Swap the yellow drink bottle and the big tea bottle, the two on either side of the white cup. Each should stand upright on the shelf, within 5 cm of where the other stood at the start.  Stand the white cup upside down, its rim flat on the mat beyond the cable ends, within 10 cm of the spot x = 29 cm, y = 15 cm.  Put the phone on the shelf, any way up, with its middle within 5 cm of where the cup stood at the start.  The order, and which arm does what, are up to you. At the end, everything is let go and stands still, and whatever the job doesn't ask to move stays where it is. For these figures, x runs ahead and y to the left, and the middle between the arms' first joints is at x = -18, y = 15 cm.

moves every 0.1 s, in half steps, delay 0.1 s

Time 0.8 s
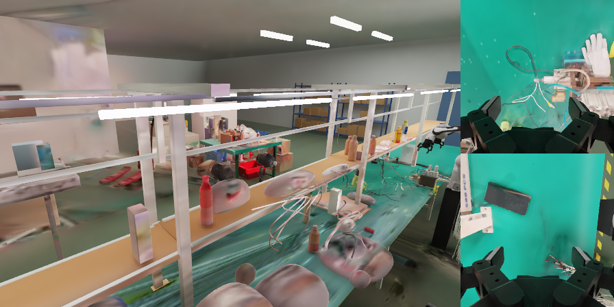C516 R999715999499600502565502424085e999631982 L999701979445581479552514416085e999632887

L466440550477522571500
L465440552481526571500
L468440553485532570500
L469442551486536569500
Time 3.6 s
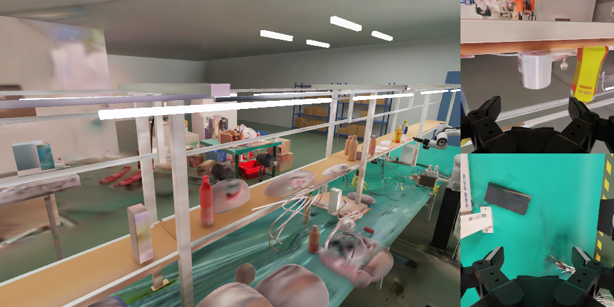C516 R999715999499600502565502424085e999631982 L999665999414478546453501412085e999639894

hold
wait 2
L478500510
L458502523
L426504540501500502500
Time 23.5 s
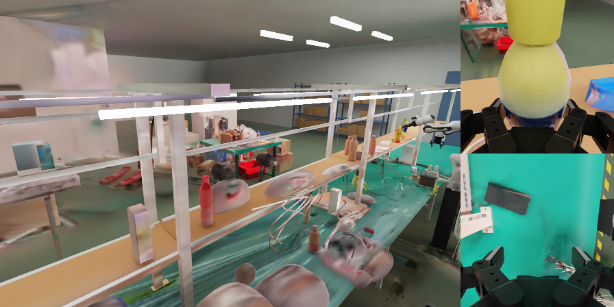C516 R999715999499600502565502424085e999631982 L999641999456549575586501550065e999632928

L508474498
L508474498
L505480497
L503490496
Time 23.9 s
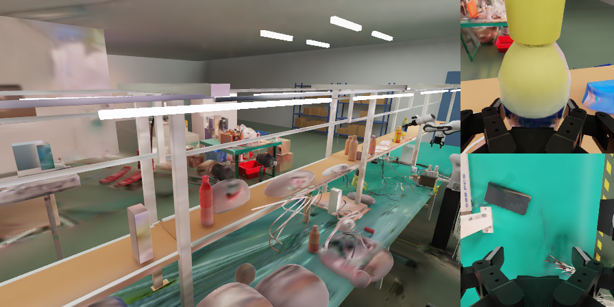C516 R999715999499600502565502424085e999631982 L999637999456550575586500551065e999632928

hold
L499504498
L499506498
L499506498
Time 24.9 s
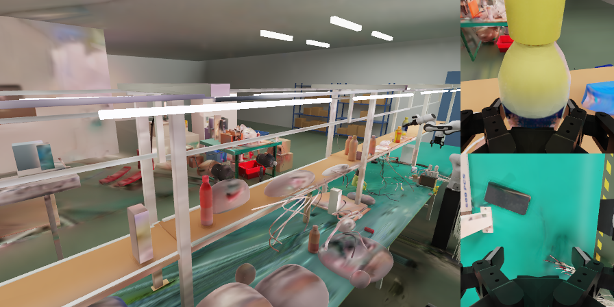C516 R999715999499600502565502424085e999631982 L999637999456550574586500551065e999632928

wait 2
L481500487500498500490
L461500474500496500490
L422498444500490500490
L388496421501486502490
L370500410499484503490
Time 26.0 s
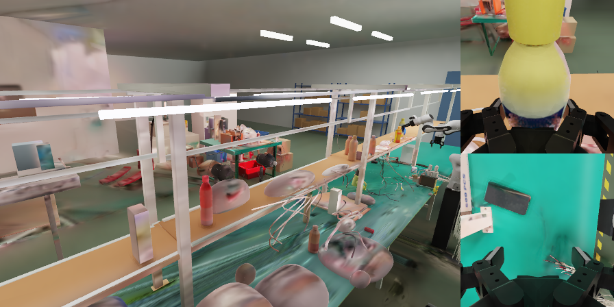C516 R999715999499600502565502424085e999631982 L999640999447551567578499562065e999630927

L492552502
L504540509
L505532511504504503490
L504518509504504503490
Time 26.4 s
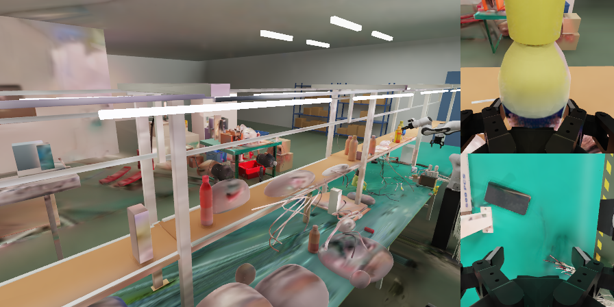C516 R999715999499600502565502424085e999631982 L999647999446551567578500563065e999630927

L502514508
L502514508503504501521
L502514508503504501521
L502514508503504501521
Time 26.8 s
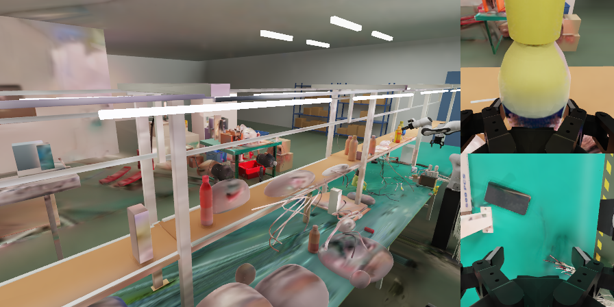C516 R999715999499600502565502424085e999631982 L999647999446551567578500563072e999630926

L502516508503504501513
L502518508500504500505
L501516506
L499508503
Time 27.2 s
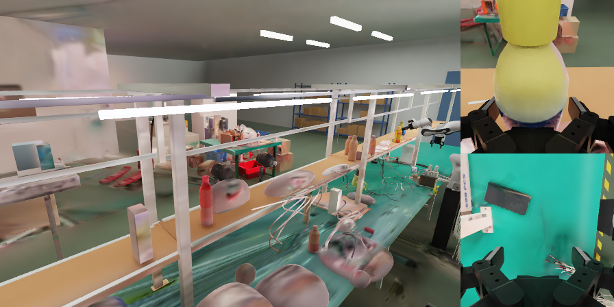C516 R999715999499600502565502424085e999631982 L999649999447550568579500562085e999629926

hold
hold
hold
hold
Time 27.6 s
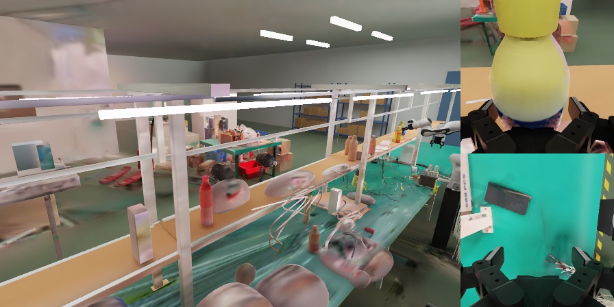C516 R999715999499600502565502424085e999631982 L999649999447550568579500561085e999629925

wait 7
L513486485
L524476471
L545460441
L560452413
L547454377497496499500
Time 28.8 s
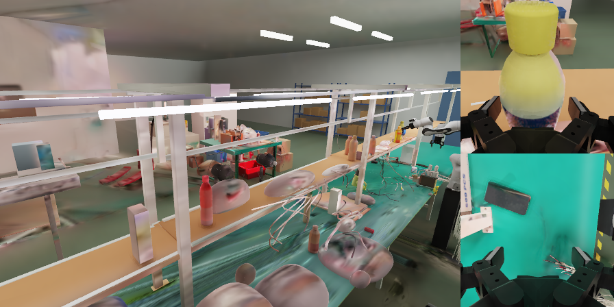C516 R999715999499600502565502424085e999631982 L999643999447549570579499561085e999630923

L531460352496490500500
L494480334496484500500
L465496330495482498500
L444508334496480495500
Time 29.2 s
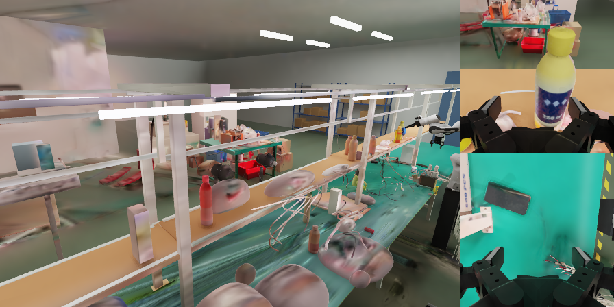C516 R999715999499600502565502424085e999631982 L999634999442548566575500566085e999633917

L436514340496482495500
L439514354494484496500
L444512365494484496500
L459512396492488497500
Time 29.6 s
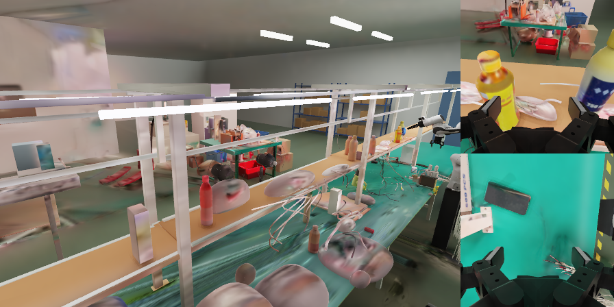C516 R999715999499600502565502424085e999631982 L999633993437547561569498572085e999634914

L473510420492490497500
L491512453492494497500
L501514475492496497500
L506516486492498497500
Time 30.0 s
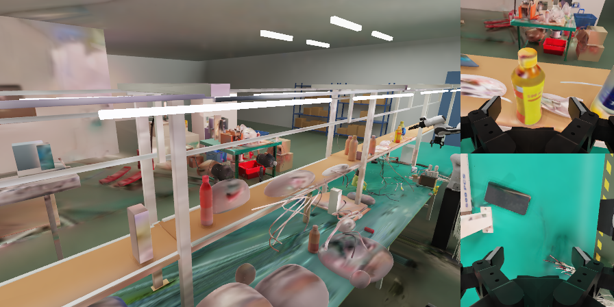C516 R999715999499600502565502424085e999631982 L999632985435547559566498575085e999634913

L507516488492498497500
L508516489492498497500
L508516489492498497500
L506512490492498497500
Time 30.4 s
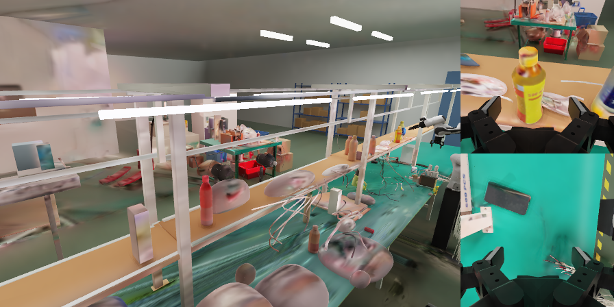C516 R999715999499600502565502424085e999631982 L999633984435548559566499575085e999634913

L505508491
L503504496
hold
hold
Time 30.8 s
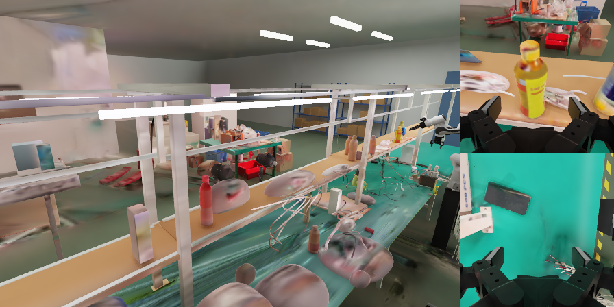C516 R999715999499600502565502424085e999631982 L999634983435550557566501575085e999634914

hold
hold
hold
hold
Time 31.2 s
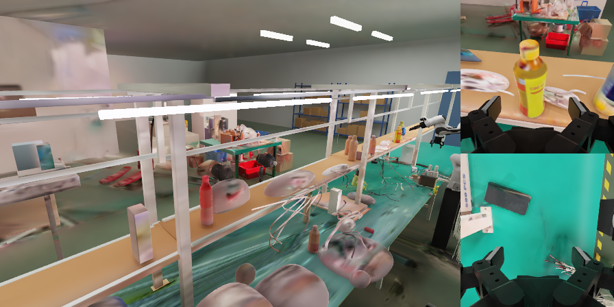C516 R999715999499600502565502424085e999631982 L999634983435551557566500575085e999635914

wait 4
L480504510
L461510516
L436524533
L413532549
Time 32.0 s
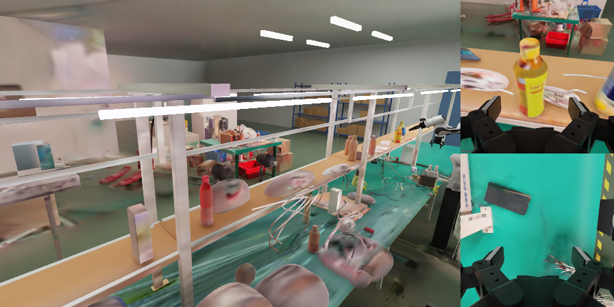C516 R999715999499600502565502424085e999631982 L999637984435551556565500576085e999633915

L403540562
L401544570
L411536565
L421530558503504505500
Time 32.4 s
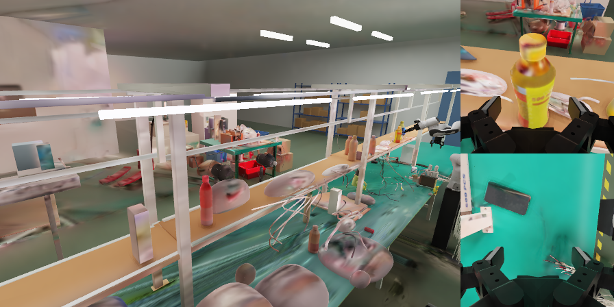C516 R999715999499600502565502424085e999631982 L999645992435552556565499576085e999629917

L436518546501502506500
L448510536501502506500
L463500524501502506500
L474492515501502506500
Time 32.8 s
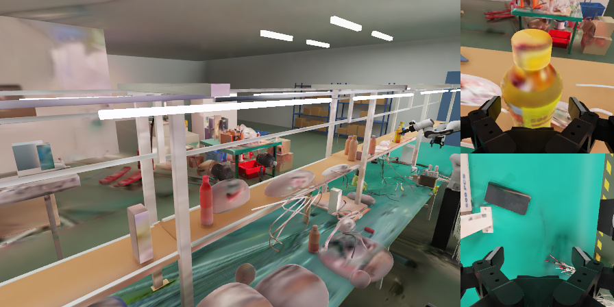C516 R999715999499600502565502424085e999631982 L999649997436552556565498576085e999626918

L480490510501502506500
L485490505499502507500
L487492504499502507500
L487492504499502507500
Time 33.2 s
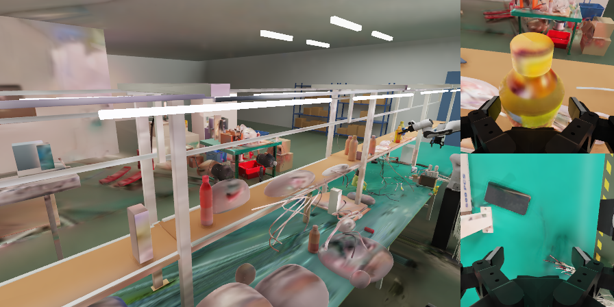C516 R999715999499600502565502424085e999631982 L999648998436552557565498576085e999626918

L487494506501502506460
L492496506500500504460
L495500504501500502460
L500500504500500500460
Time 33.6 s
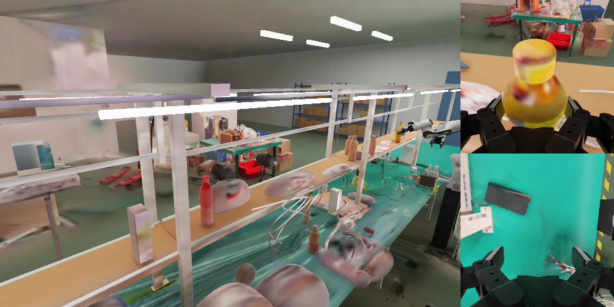C516 R999715999499600502565502424085e999631982 L999647998435550557566500576066e999626918

L501500502502500499460
L501500502502500499460
L501500502502500499460
hold
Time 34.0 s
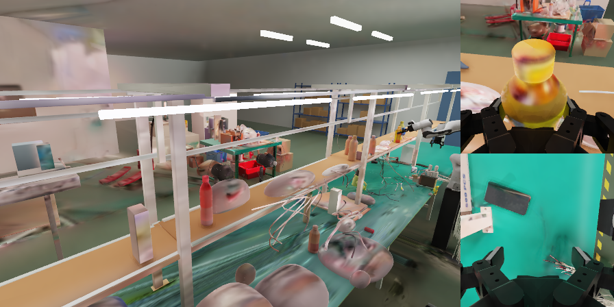C516 R999715999499600502565502424085e999631982 L999647998435550557566500576066e999626918

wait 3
L501476502
L501450502
L501408502
L502370499
L504368494
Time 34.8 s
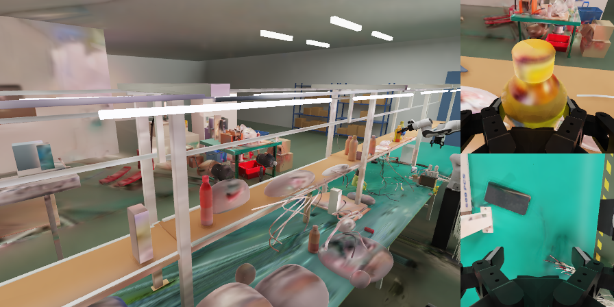C516 R999715999499600502565502424085e999631982 L999641999435550558566500575066e999626918

L505382491
L506422488
L506456488
L506478488
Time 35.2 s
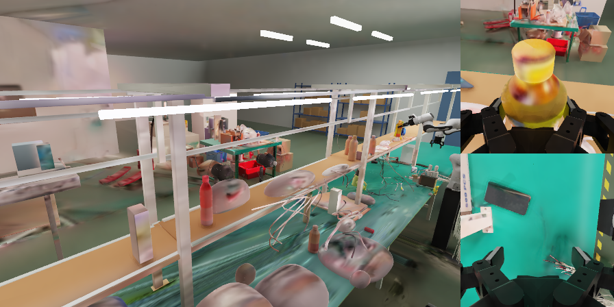C516 R999715999499600502565502424085e999631982 L999628999435548559567500574066e999626919

L504486489
L505486491
L505484491
L505486493
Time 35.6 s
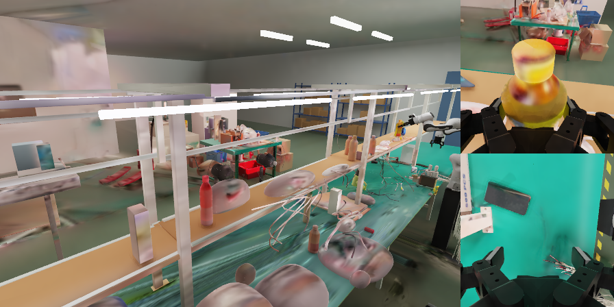C516 R999715999499600502565502424085e999631982 L999627999435550558566499575066e999626919

L506492495
L506498495
L505502496
L505502496
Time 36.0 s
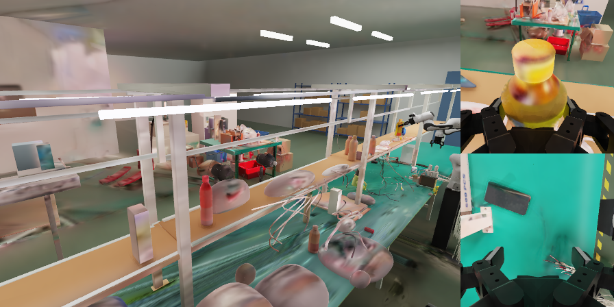C516 R999715999499600502565502424085e999631982 L999626999435550557566499575066e999626919

L503504496
L503504496
L501504497
L501504497
L501504497
L501504497
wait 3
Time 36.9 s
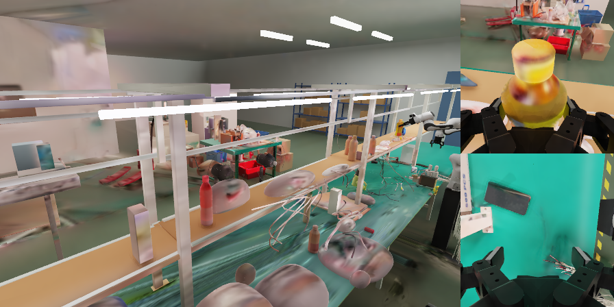C516 R999715999499600502565502424085e999631982 L999626998435550557565500576066e999626919

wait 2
L523500511500502500490
L546500518500504500490
L593500535500508500490
L632500548500512500490
L666500558502514499490
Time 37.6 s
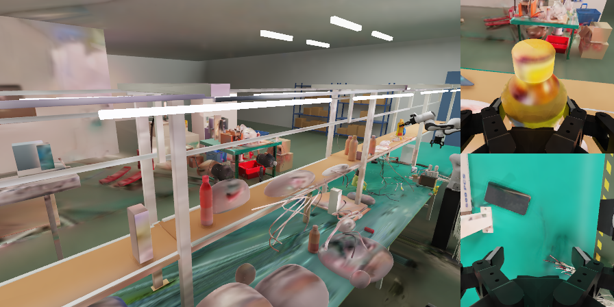C516 R999715999499600502565502424085e999631982 L999626999436551558568501574066e999627918

L684502560502514499490
L687508565504514498490
L682514570504514498490
L671522582504516498490
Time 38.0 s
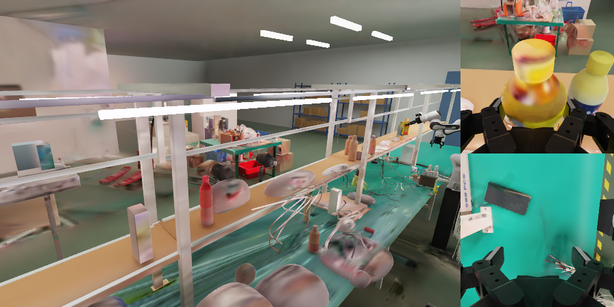C516 R999715999499600502565502424085e999631982 L999625999441551563573501568066e999632916

L661530594502516499490
L642536611502518499490
L628538627504518498490
L587540649504520498490
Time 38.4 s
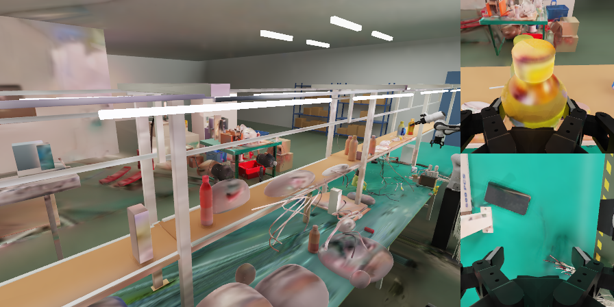C516 R999715999499600502565502424085e999631982 L999630999447551567579502561066e999637914

L549538667506520499490
L505532675506520499490
L468526682507518497490
L452532645509514496490
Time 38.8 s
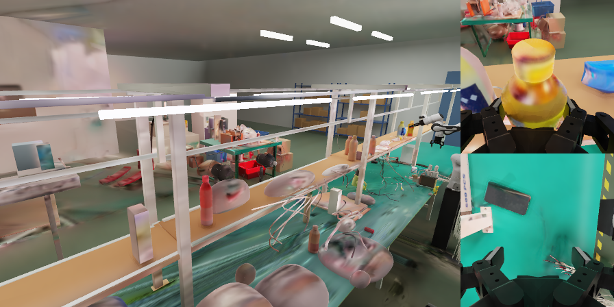C516 R999715999499600502565502424085e999631982 L999639999451552570584504555066e999635919

L454536607509510496490
L467530565511508495490
L482526540510506497490
L492516526507506501490
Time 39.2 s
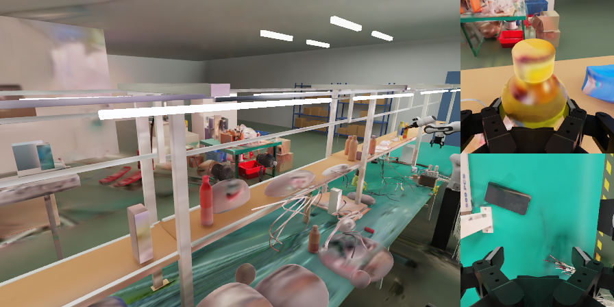C516 R999715999499600502565502424085e999631982 L999647999455552573585500552066e999632926

L495514518505504502490
L495514513504504503490
L497514512504504503490
L497514512503504501519
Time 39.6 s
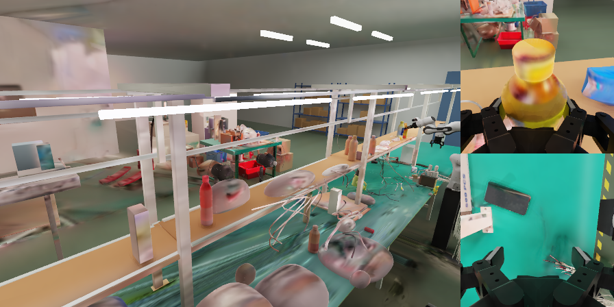C516 R999715999499600502565502424085e999631982 L999647999455551573585500553066e999631926

L496514511503504501519
L496514511503504501519
L496514511503504501512
L498516510
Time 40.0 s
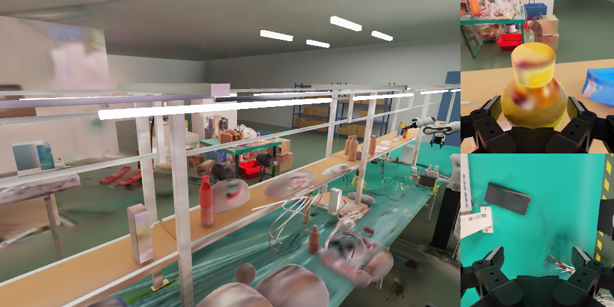C516 R999715999499600502565502424085e999631982 L999647999454550574585500553085e999631926

L499512507
L500506504
hold
hold
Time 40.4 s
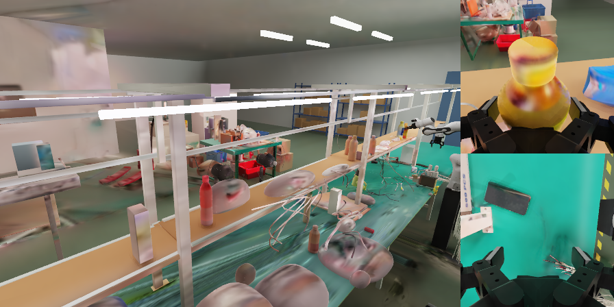C516 R999715999499600502565502424085e999631982 L999649999455549574586500551085e999630926

hold
hold
hold
hold
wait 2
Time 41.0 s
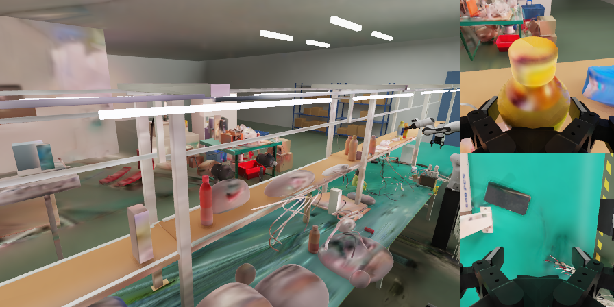C516 R999715999499600502565502424085e999631982 L999649999455549575586500551085e999630926

hold
R509506514507500492500
R516512528515500484500
R531524554527498469500
R541536576539498457500
R546548596549494450500 L506492490
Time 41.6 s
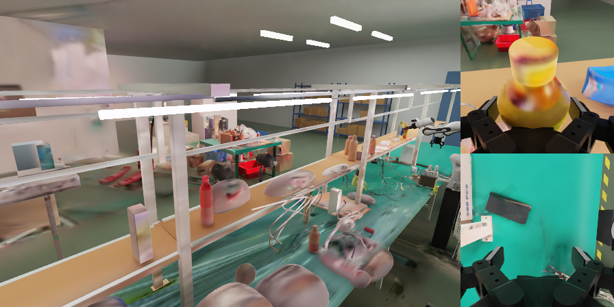C516 R999717999514598515566502425085e999630983 L999649999456549575586500551085e999630925

R546554604554492445500 L512486479
R541560609554486445500 L518478464
R537562609554482445500 L522472449
R522568605552470451500 L526464434
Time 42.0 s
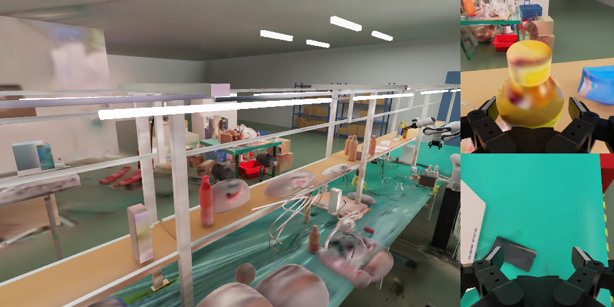C516 R999724999539581543573502431085e999627986 L999646999458550576587499550085e999630922

R507574599547460455500 L530460424
R492590579537448462500 L516458413497494504500
R481602562527438469500 L501460402497492504500
R471620532515430480500 L479468397496488502500
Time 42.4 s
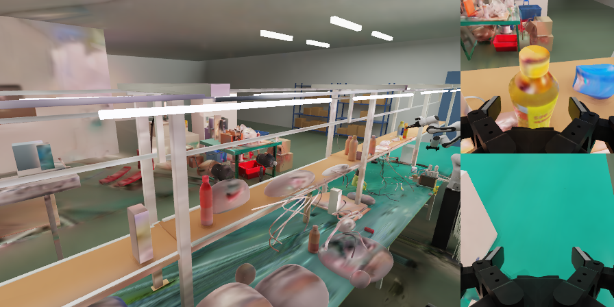C516 R999736999539560570588496453085e999625996 L999639999457550575586499550085e999632917

R465632510503426488500 L463474396498486501500
R459640489489426496500 L448480401498486501500
R453644476479426501500 L439486405498486501500
R449642472472430507500 L440490416498488501500
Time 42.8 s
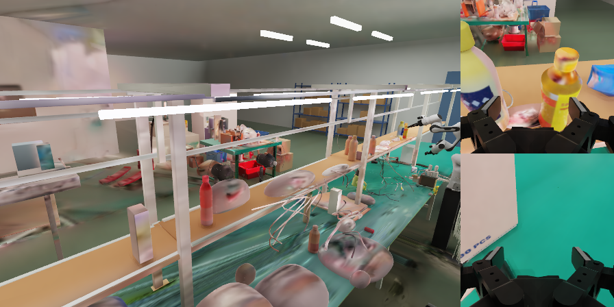C516 R999752999516559579599491487085e999624999 L999636999453550573584499555085e999633913

R447638472469436508500 L441492424498488501500
R447632477465442510500 L452492437498490501500
R442626481464446508500 L460492444498490501500
R450606489469458508500 L470492452499492503500
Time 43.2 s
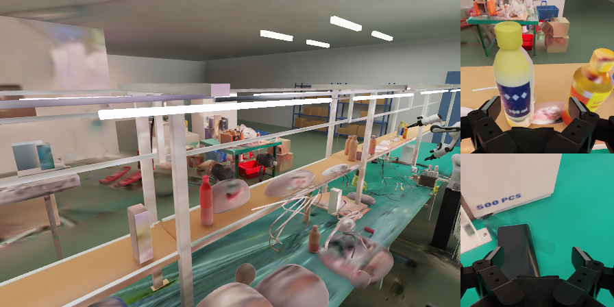C516 R999772999486571569597494525085e999627999 L999635999449550570581498559085e999633912

R459586493472468507500 L476492458497492504500
R471558499481482507500 L485494469497494504500
R479534503488490503500 L493494477
R487516506493496503500 L498494483
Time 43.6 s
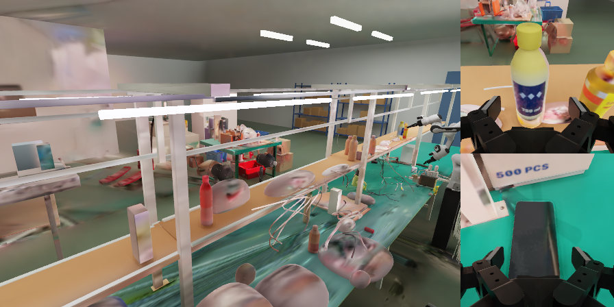C516 R999780999478576562594498535085e999630999 L999635999449550570580499560085e999632911

R492508506 L499494485
R494504505 L499494485
R496502506 L499494485
R496504506 L499496485
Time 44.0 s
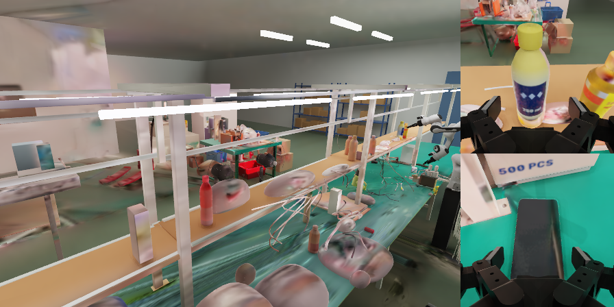C516 R999781999477576560593499536085e999631999 L999634999448549570580499560085e999633911

R498504505 L498498487
R499504503 L497500490
L497502495
hold
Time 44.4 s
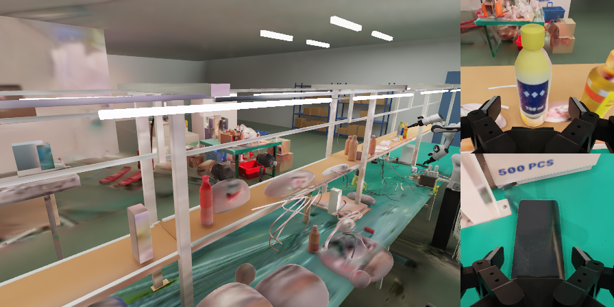C516 R999781999477577560593500536085e999631999 L999634999447550569579501561085e999633911

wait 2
L500500504
L500500504
L500500504
L500500504
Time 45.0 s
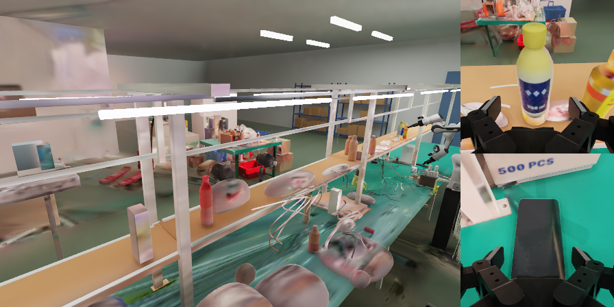C516 R999781999477577560593500536085e999631999 L999634999446550568579501561085e999634911

L500500504
L500500504
R496502511 L490510516
R492508524 L477520526
